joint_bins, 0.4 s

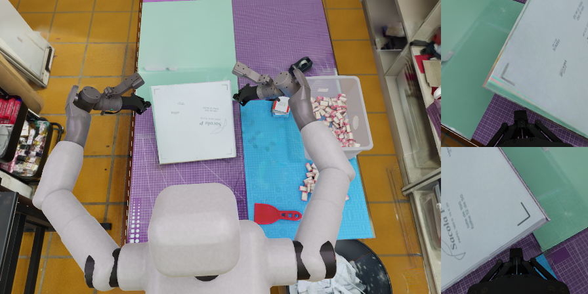R joints 64 28 -62 -49 26 25 55, 621 -103 142, 30 63 -71, 91 -42 1, 0. L joints -65 43 65 -54 -33 23 -59, 603 230 142, 34 -61 -72, -87 -49 1, 0. Camera -47 -38 1233, 39 0 -92, -4 -100 -2

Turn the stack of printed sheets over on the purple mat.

113 136 124 99 127 141 114 0 144 145 131 102 130 126 138 0
